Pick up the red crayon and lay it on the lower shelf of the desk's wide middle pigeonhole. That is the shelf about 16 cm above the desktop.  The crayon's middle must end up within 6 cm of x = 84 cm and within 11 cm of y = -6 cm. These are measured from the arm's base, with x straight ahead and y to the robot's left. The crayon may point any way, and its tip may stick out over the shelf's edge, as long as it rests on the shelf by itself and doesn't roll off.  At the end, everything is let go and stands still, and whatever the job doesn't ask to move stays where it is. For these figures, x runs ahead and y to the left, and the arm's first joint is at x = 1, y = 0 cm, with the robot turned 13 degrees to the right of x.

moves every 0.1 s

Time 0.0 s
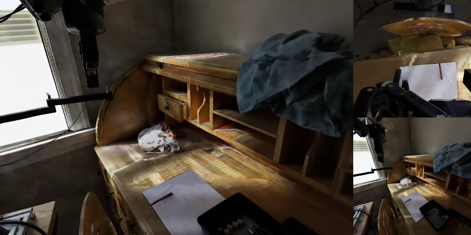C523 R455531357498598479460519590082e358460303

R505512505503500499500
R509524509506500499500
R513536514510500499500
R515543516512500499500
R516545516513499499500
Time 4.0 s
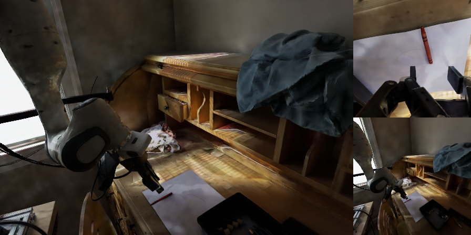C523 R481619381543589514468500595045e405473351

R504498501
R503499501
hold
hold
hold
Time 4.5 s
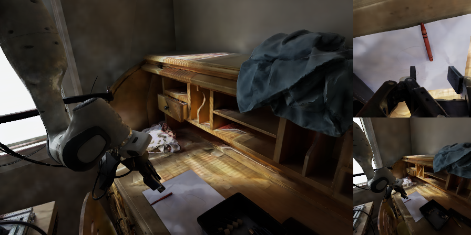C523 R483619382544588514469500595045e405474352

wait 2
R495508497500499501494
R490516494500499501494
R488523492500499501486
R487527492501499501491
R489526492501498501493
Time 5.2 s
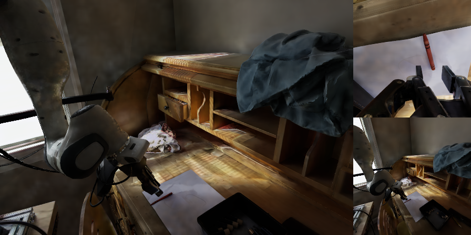C523 R480623380545588514469501595030e406477356

R491523494
R493516496
R494513498
R495511501
R495511502
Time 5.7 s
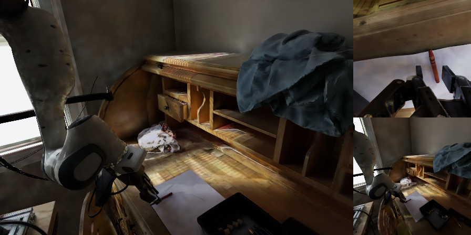C523 R479629378546588514468502595030e408482360

R496510502
R497510502
R497510502
R498509502
R498508503
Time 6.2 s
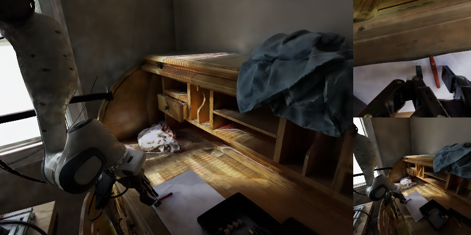C523 R479631378546588514468502595030e409484361

R498506503
R497504503
R497503503
R497503503
R498502502
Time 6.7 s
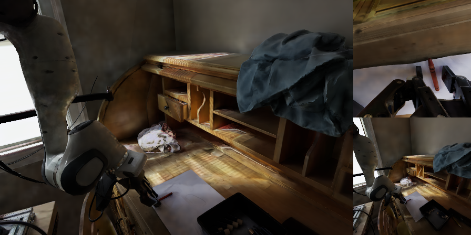C523 R478632378545588515467501595030e411485362

hold
hold
hold
R498499501
hold
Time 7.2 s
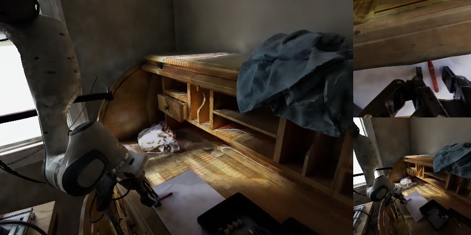C523 R478633379544589516467500594030e412485361

hold
hold
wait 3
R499499499500500500470
R499499499500500500470
R499499499500500500472
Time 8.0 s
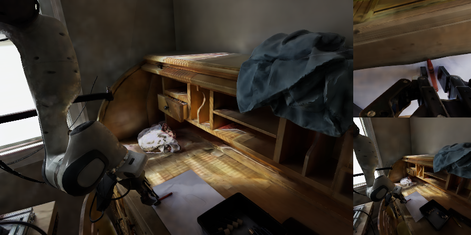C523 R478632379544588516467500594013e412485361

R499499499499500500482
R499500498499500500491
R499500498499500500493
R499500499499500500493
R499500499499500500493
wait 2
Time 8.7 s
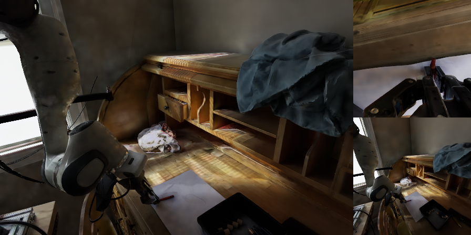C523 R478632379544589516467500594006e412485361

hold
R501500498
R505486501501500500493
R509473504502500499493
R519454512504498498493
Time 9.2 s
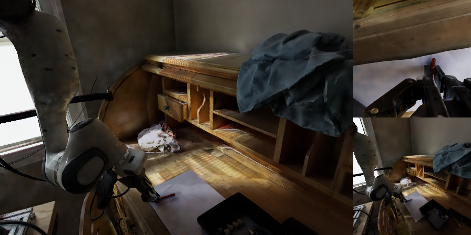C523 R480629379545588516468499595006e411482359

R526441518505496497493
R534436524505495496493
R539435528505494494493
R546439532504494493493
R550444534503494492493
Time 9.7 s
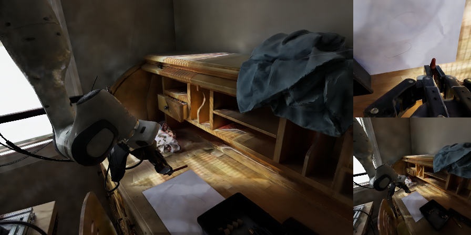C523 R493607388550583524465494593006e407471346

R555450536503495490493
R559454537502495489493
R557464534501495488493
R554472530500495489493
R550481525500496489493
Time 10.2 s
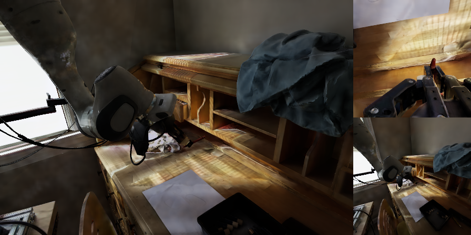C523 R510590400558576530461493592006e407470344

R542490519499496491493
R539496516498496491493
R535499516498496491493
R533500516499496491493
R531501515499496491493
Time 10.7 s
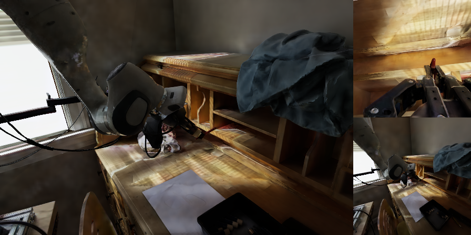C523 R518587404563572531460496592007e409473348

R528501513500497492493
R525502511500497493493
R523502510500497493493
R521502509500497493493
R520502509500497494493
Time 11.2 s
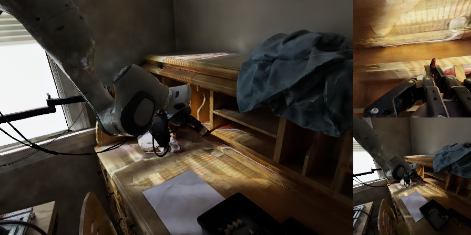C523 R524586407566568531459498591007e411476351

R520502509500497494493
R518502508500498494493
R515503507500498495493
R513504506500498496493e511510506
R511504505500498496493e510509505
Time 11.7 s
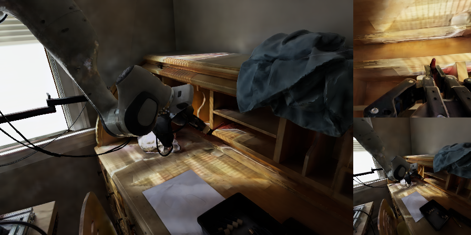C523 R527585408567567531459499591007e412478352

R510503504500498496493
R509503504500498497493
R508503504500498497493
R506503503
R504502502
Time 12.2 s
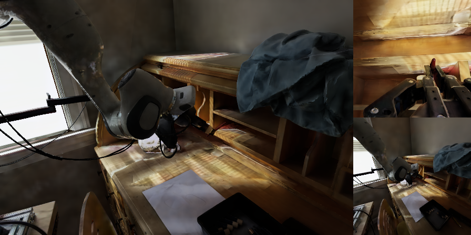C523 R529586408569565533457500590007e414479353

R501501501
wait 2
R499498500
R499499499
R498499499
R498499499
R498499499
R498499499
R498499499
R507500502
R516501505
R525502509
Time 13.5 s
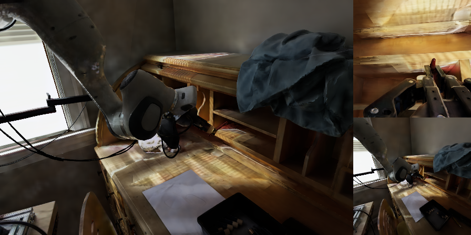C523 R531586409569564533457500590007e416481353

R531505511
R529508511
R526512510
R522514510
R519515509
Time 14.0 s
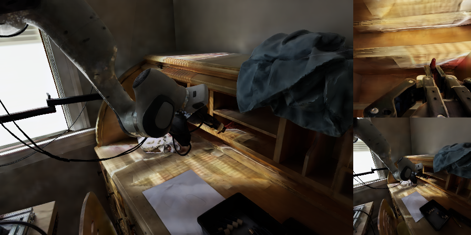C523 R539586412570563533457500590007e421484353

R517514509
R515513508
R513512507
R511513506
R510515506
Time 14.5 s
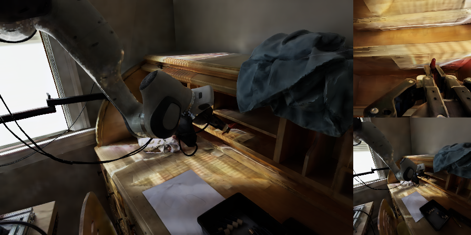C523 R543587413570563533457500590007e424487354

R508515505
R506513504
R504511503
R503509503
R503508503
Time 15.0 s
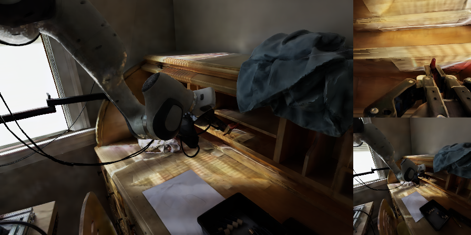C523 R544589414570564533456501590007e425488355

R503508503
R503508502
R502506501
R501503501
hold
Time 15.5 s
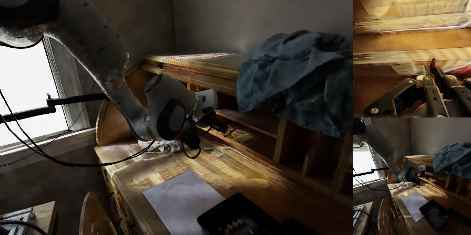C523 R545591414569565533457500590007e426489355

hold
hold
hold
hold
R499500500500500500525
R499500500500500500525
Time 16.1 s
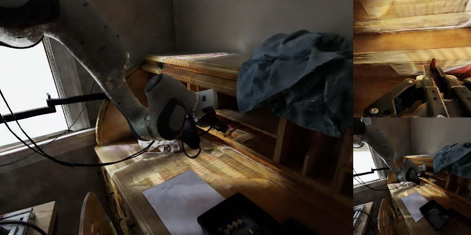C523 R545591414569565533457500590011e426489355

R499500500500500500524
R499500499500500500516
R499500499500500500507
hold
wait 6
R492496496
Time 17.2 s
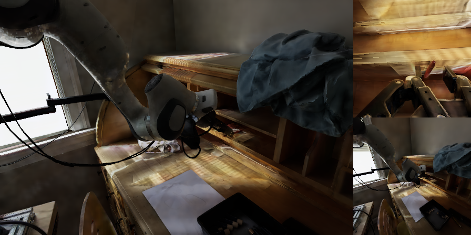C523 R545591414569565533457500590032e425489355

R485492493
R473485487
R465478484
R461475482
R468479484
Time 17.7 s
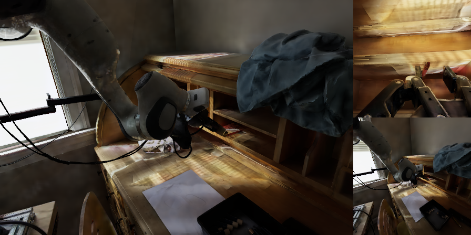C523 R537588411568565533456500590032e421484354

R472481484
R476483485
R479483486
R482484488
R484485489
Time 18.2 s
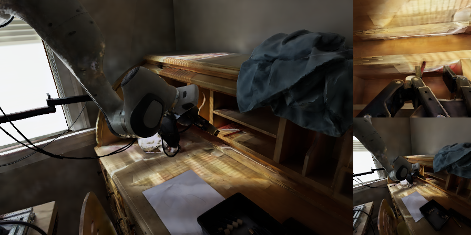C523 R530585408568566533457499590032e415479352

R487486490
R488486491
R489487492
R489486492
R491487493
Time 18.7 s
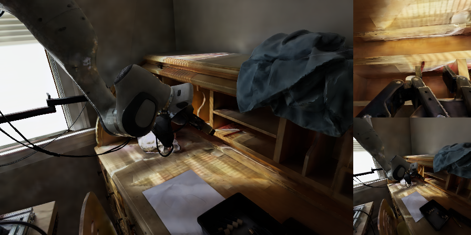C523 R526584406568566533457499590032e412476350

R494488494
R496489495
R498490496
R499491497
R499492498
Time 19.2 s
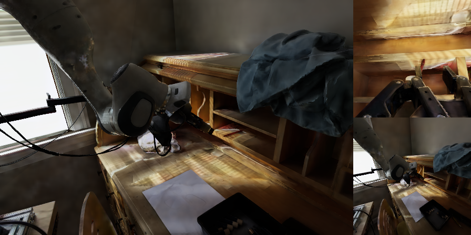C523 R525582405568565533457500590032e411475349

R499495499
R499497499
hold
hold
hold
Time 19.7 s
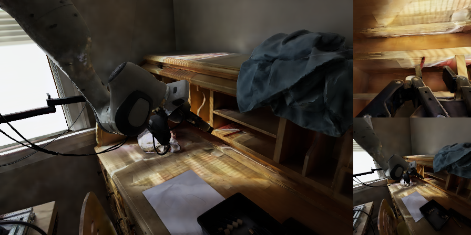C523 R524581405569565533457500590032e410474349

hold
hold
hold
hold
hold
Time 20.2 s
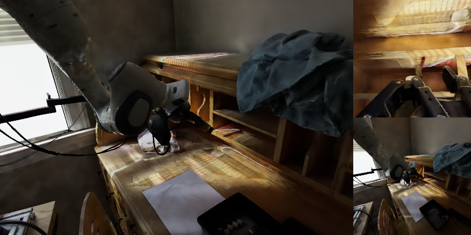C523 R524581405569565533457500590032e410474349

hold
hold
hold
hold
hold
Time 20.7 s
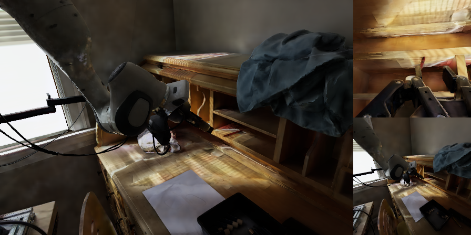C523 R524581405569565533457500590032e410474349

done
